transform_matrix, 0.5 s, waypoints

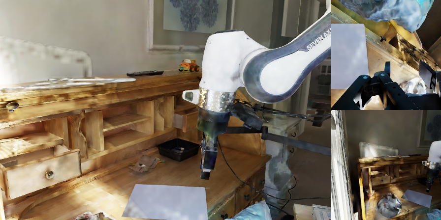R 395 81 230, 11 -4 -99, -25 96 -6, 42. Camera 273 700 531, 34 -91 -22, -94 -35 0
matrix: -0.960 -0.255 0.114 0.395 -0.260 0.965 -0.036 0.081 -0.101 -0.064 -0.993 0.230; gripper: 0.042

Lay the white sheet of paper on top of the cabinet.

matrix: -0.954 -0.249 0.169 0.534 -0.246 0.969 0.035 0.004 -0.173 -0.008 -0.985 0.084
